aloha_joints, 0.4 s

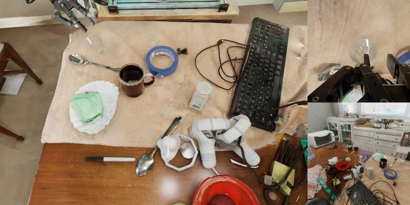R joints -35 16 -26 -138 45 118 -111, 279 -278 83, 31 56 -77, -34 82 46, 33. Camera 816 -60 556, -46 0 -89, 1 100 0
[-0.618, 0.273, -0.462, -2.404, 0.785, 2.052, -1.942, 0.37]

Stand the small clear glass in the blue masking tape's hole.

[-0.600, 0.299, -0.413, -2.449, 0.842, 2.152, -1.950, 0.39]
